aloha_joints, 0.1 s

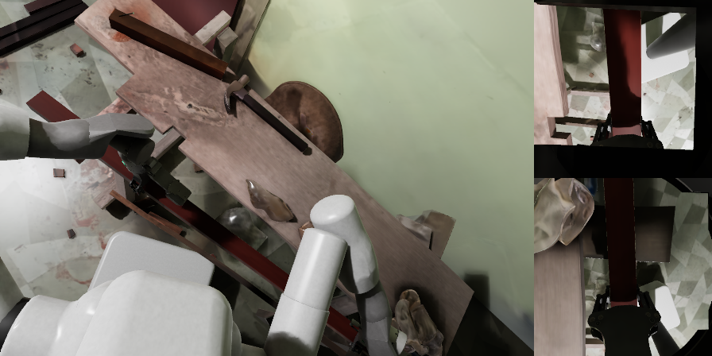R joints 96 3 112 -124 -108 44 25, 83 -580 25, -13 -36 -93, -95 33 0, 45. L joints -113 43 127 -115 -43 35 -49, 324 119 31, -6 -16 -98, -94 33 0, 47. Camera 143 50 960, 30 -24 -92, 25 -91 32
[-1.973, 0.743, 2.219, -2.011, -0.742, 0.615, -0.856, 0.65, 1.681, 0.055, 1.949, -2.168, -1.891, 0.771, 0.428, 0.62]

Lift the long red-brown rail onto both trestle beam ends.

[-1.952, 0.738, 2.227, -2.001, -0.735, 0.608, -0.839, 0.06, 1.681, 0.073, 1.983, -2.160, -1.881, 0.742, 0.427, 0.00]
